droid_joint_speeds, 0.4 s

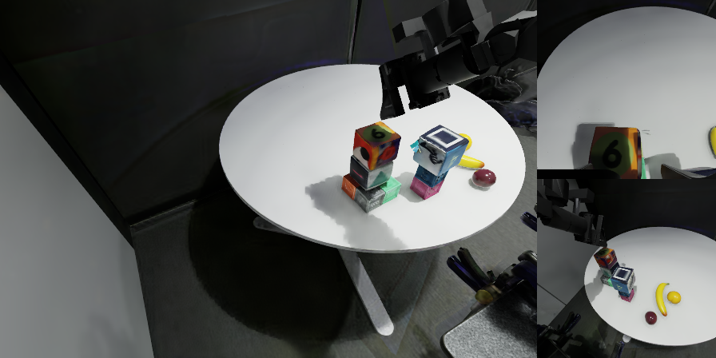R joints 12 118 93 -18 10 9, 535 89 281, 75 -1 -66, -2 -100 0, 74. Camera 150 541 654, 66 -23 -72, -42 -90 -9

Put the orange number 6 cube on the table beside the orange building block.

[0.01, 0.12, 0.09, 0.04, -0.01, 0.01, 0.00]
